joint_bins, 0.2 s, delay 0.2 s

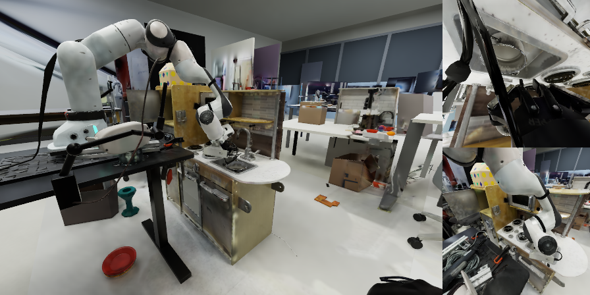R joints -3 59 -23 -104 117 131 -145, 615 -195 59, 62 31 -72, -44 90 0, 32. Camera -49 -955 404, 60 74 -29, 78 -63 0

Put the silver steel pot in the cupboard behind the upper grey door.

128 128 128 128 128 128 128 91
